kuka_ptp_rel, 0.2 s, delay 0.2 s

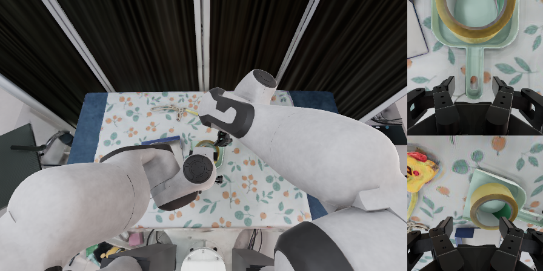R joints 8 15 8 -129 32 140 23, 502 -43 118, -8 37 -93, -97 -22 0, 66. L joints -24 8 -11 -154 25 167 -102, 343 -7 52, 13 0 -99, -3 -100 0, 54. Camera 173 -44 871, 39 5 -92, 6 -100 -3

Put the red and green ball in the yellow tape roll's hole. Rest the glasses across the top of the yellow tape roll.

R: PTP_REL {A1 0.01, A2 -0.01, A3 0.03, A4 0.01, A5 0.04, A6 0.07, A7 0.04}
L: PTP_REL {A1 0.13, A2 -2.41, A3 -0.91, A4 -0.33, A5 -3.27, A6 -1.88, A7 2.47}
L: GRIP(54.2)
